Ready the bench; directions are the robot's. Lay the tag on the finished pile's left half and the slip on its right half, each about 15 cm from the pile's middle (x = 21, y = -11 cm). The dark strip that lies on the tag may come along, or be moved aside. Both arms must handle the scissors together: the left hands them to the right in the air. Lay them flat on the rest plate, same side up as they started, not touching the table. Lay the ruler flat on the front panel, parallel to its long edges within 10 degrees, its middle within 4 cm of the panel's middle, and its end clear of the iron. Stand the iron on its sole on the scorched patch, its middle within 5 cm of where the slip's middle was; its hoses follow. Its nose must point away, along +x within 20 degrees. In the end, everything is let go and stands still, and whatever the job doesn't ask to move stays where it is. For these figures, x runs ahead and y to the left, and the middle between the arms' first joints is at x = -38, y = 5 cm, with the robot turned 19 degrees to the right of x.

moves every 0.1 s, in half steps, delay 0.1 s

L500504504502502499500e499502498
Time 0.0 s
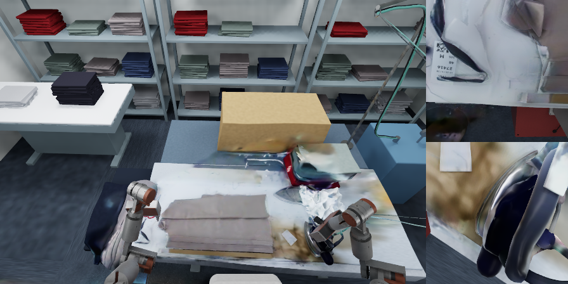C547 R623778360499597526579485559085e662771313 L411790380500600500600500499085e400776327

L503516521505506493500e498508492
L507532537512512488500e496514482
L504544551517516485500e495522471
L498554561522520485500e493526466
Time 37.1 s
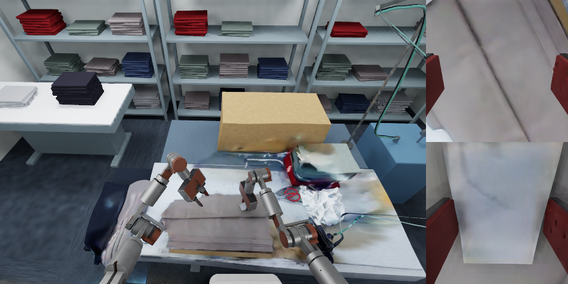C547 R544821414500600500529500404050e578750339 L485772397545586478456500410062e411741353

R495512498
R498506501500500500514
R500500500500500500511
hold
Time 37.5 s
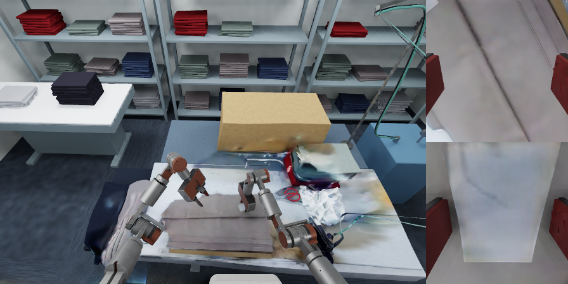C547 R544822414500600500529500404062e577750339 L485772397545586478456500410062e411741353

hold
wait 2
R505474497
R513448494
R531436485500492500485
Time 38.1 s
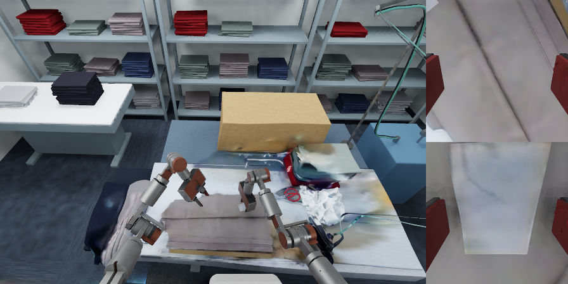C547 R544816414500600500529500404061e578752338 L485772397545586478456500410062e411741353

R546434476500488500485
R551432473500490500495
R551432471500490500500
R551432473500490500500e539514508
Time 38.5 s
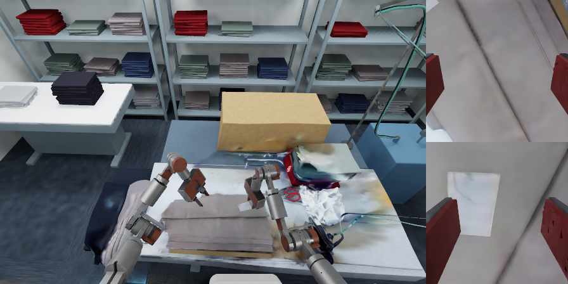C547 R555801408500600501538501407048e582756337 L485772397545586478456500410062e411741353

R551432473500488500500e544506512
R545442478500490500500
R536452483500494500500
R518476491
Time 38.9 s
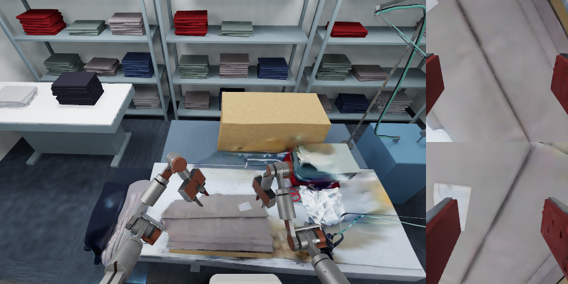C547 R564789402500600500545500410048e588758339 L485772397545586478456500410062e411741353

R504496500
hold
hold
L495506503501494502500e498506496
L477522511498482505500e493522490
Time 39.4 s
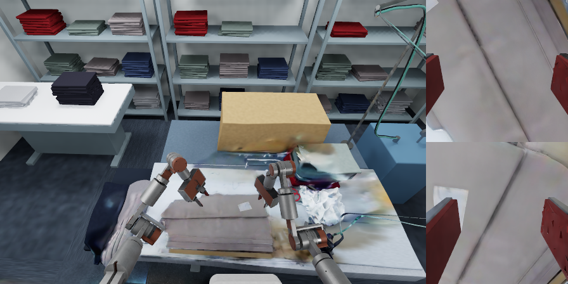C547 R565788402500600500545500410048e589758339 L485772397545587479457501410062e410743352

L448542521494468510500e489538481
L422560526492454515500e484554470
L396578528490440520500e479568461
L372590524486428522500e474576450
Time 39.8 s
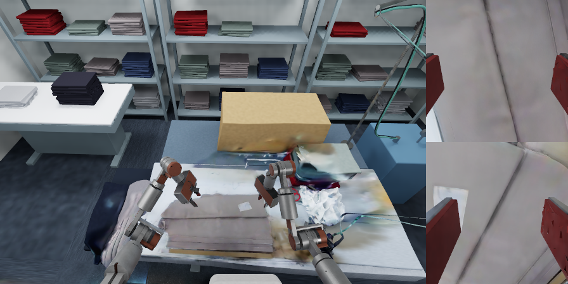C547 R565788402500600500545500410048e589758339 L469784402541591489492492401062e407753346

L351596514485418525500e472580442
L334600495484412527500e473582433
L323596478484410527500e472578427
L319588460487412528500e471570425
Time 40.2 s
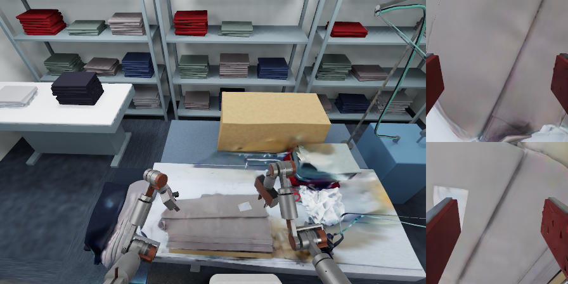C547 R565788402500600500545500410048e589758339 L433804403525597501558486420062e402769333

L325576444489416528500e474562426
L342564434488424526500e479552433
L369548434491436522500e484540443
L403532446495452518500e487528455
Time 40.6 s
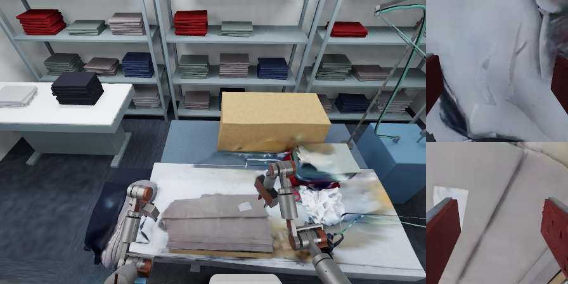C547 R565788402500600500545500410048e589758339 L399818390504600502594496467062e397780320

L442518468496474511500e492516475
L481508487497492504500e498504492
L496502497
hold
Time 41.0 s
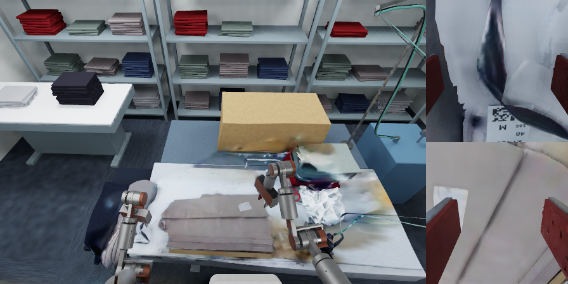C547 R565788402500600500545500411048e589758339 L392820386500600500597500478062e396783315

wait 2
L500500500500500500495
L499502498500498500495
L497504499500498500495
L497506499500500500495
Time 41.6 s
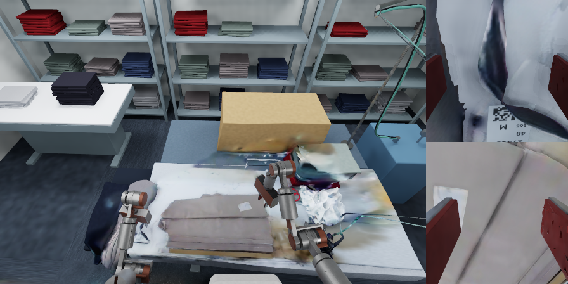C547 R565788402500600500545500411048e589758339 L391820386499600500598501479057e396783315

L498506496500500500495
L499504498500498500495
L499504498500498500495
L497504499502500499495
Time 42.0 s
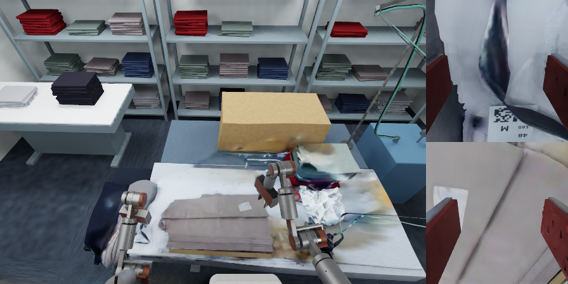C547 R565788402500600500545500411048e589758339 L391821386499600500598501479051e395784315

L497504499502500499495
L499504498500498500495
L499504498500498500495
L500506500500500500495
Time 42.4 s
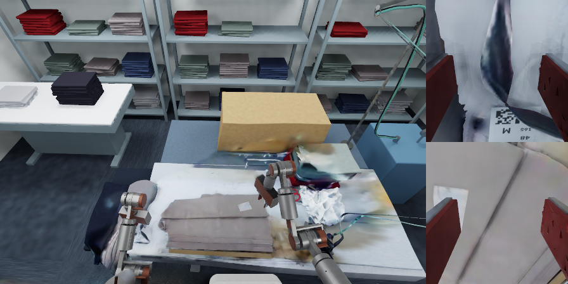C547 R565788402500600500545500411048e589758339 L391822385500600500598500480045e395784314

L500506500500500500495
L500504500500500500495
L500504500
L500506500
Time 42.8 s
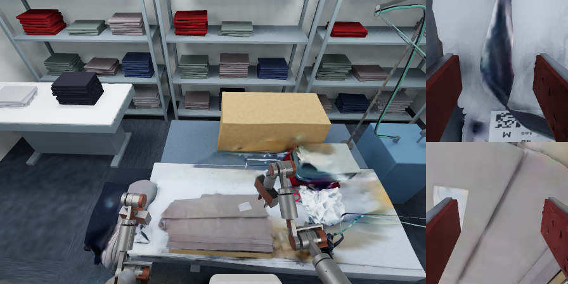C547 R565788402500600500545500411048e589758339 L391823385500600500598500480040e395785313

L500506500
L500504500
L500504500
L500506500
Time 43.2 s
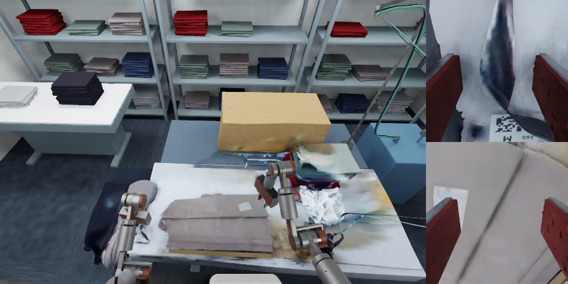C547 R565788402500600500545500411048e589758339 L391824385500600501598500480040e395785313

L500500500
L500500500
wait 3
L500502500
L500502500500500500495
L500500500500500500495
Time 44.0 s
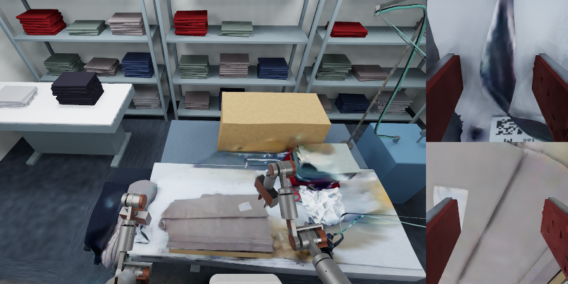C547 R565788402500600500545500411048e589758339 L391824385500600500598500480037e395785313

L500500500500500500495
L500500500500500500495
L500500500500500500495
L500500500500500500495
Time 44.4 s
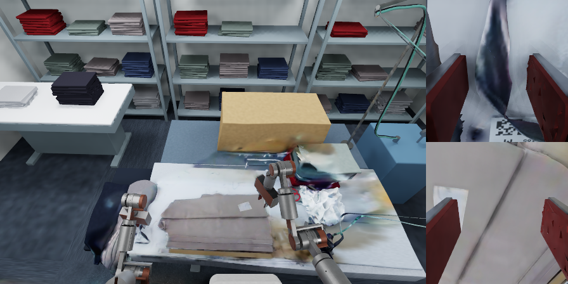C547 R565788402500600500545500411048e589758339 L391824385500600500598500480031e395785313

L500500500500500500495
L500500500500500500495
L500500500500500500495
L500500500500500500495
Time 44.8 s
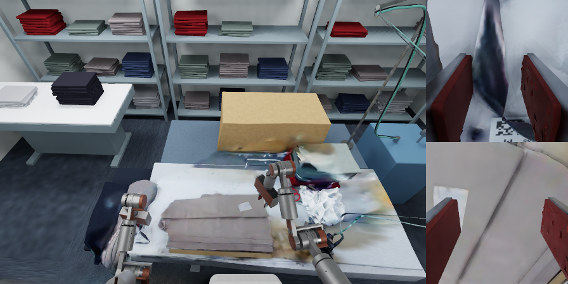C547 R565788402500600500545500411048e589758339 L391824385500600500598500480025e395785313

L500500500500500500495
L500500500500500500495
L500500500500500500495
L500500500500500500495
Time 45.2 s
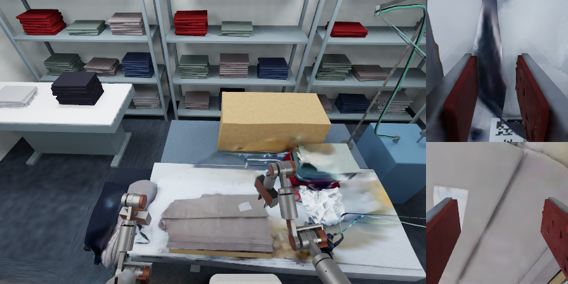C547 R565788402500600500545500411048e589758339 L391824385500600500598500480019e395785313

L500500500500500500495
L500500500500500500495
L500500500500500500495
L500500500500500500495
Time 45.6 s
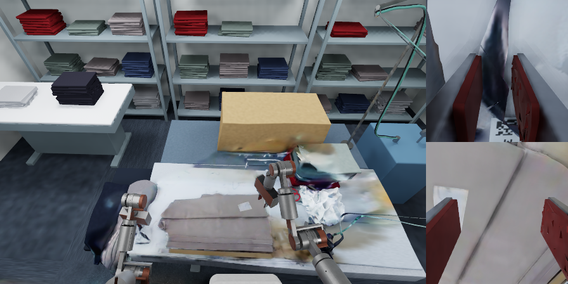C547 R565788402500600500545500411048e589758339 L391824385500600500598500480015e395785313

L500500500500500500495
L500500500500500500508
L500470500
L500440500
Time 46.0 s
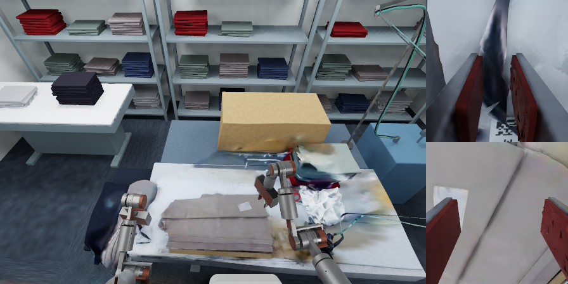C547 R565788402500600500545500411048e589758339 L390823385499600500598500480015e395784315

L509426514
L517420525
L523416538
L531416547
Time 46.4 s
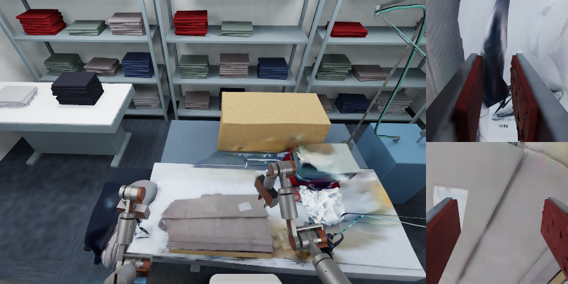C547 R565788402500600500545500411048e589758339 L393806390499600500598501480015e397776324

L539416559
L544416568
L525450539
L507484510
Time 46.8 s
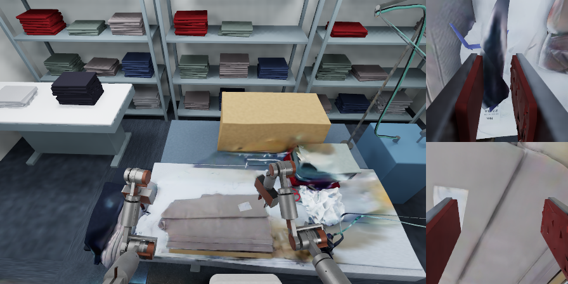C547 R565788402500600500545500411048e589758339 L401790401499600501598501480015e401766336

hold
hold
hold
hold
